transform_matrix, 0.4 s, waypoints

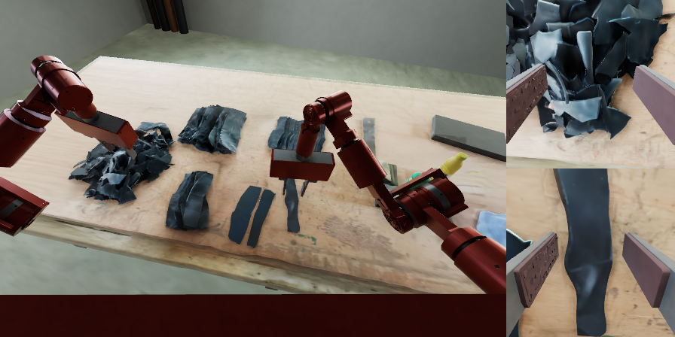R 498 -133 24, 1 0 -100, -9 -100 0, 52. L 578 398 124, 24 11 -96, -27 -95 -17, 67. Base. Head 0 52. Camera 113 -2 616, 63 0 -78, 0 -100 0
right matrix: 0.996 -0.092 0.008 0.498 -0.092 -0.996 0.000 -0.133 0.008 -0.001 -1.000 0.024; gripper: 0.052
left matrix: 0.932 -0.269 0.243 0.578 -0.301 -0.948 0.107 0.398 0.201 -0.172 -0.964 0.124; gripper: 0.067
base: 0.000 0.000 0.000
head: 0.000 0.901

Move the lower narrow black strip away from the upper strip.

right matrix: 0.998 -0.056 0.015 0.500 -0.056 -0.998 -0.001 -0.133 0.015 0.000 -1.000 0.020
left matrix: 0.932 -0.268 0.243 0.578 -0.300 -0.948 0.108 0.398 0.201 -0.173 -0.964 0.124
head: 0.000 0.899
